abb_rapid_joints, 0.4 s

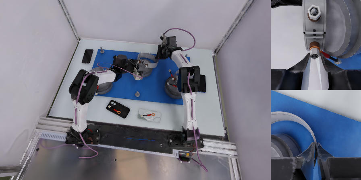R joints 7 144 123 -26 -20 6, 602 -155 59, 59 43 -69, 29 -90 -32, 5. L joints -29 123 76 20 22 91, 509 -3 108, 56 -72 -41, -38 22 -90, 17. Camera -149 -25 937, 47 3 -88, 3 -100 -1
T_ROB_R: MoveAbsJ [7.2,144.2,123.0,-25.8,-20.3,6.3], vmax, fine, tool0;
T_ROB_R: g_MoveTo 5.0;
T_ROB_L: MoveAbsJ [-29.1,123.5,76.4,19.8,21.8,91.1], vmax, fine, tool0;
T_ROB_L: g_MoveTo 17.3;

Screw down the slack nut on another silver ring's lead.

T_ROB_R: MoveAbsJ [7.4,144.1,122.9,-25.8,-20.3,6.5], vmax, fine, tool0;
T_ROB_R: g_MoveTo 0.0;
T_ROB_L: MoveAbsJ [-28.7,122.6,71.0,24.9,22.1,117.0], vmax, fine, tool0;
T_ROB_L: g_MoveTo 0.0;
